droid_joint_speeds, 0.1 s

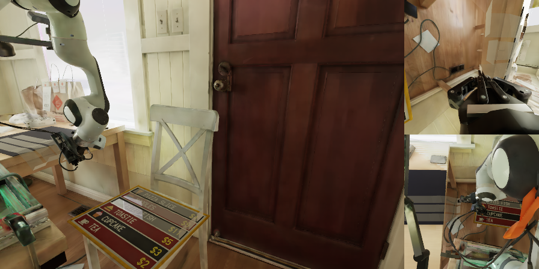R joints 19 46 7 -129 101 136 -88, 329 328 -49, -14 76 -63, -15 62 77, 2. Camera -20 -708 325, 77 57 -29, 59 -81 -1

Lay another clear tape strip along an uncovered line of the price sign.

[-0.02, -0.10, -0.01, -0.07, -0.05, 0.01, 0.06, 1.00]
